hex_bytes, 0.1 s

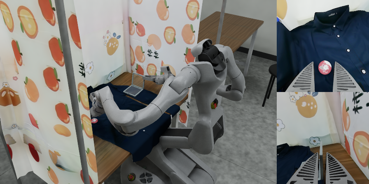R 51 1130 1844, -82 23 52, 57 21 80, 22. L -288 1192 1456, -32 82 48, 83 -1 56, 63. Camera 1236, 0 56 83, 100 0 0

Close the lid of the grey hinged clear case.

800800800800800800CCD8497DE6F081181D803782
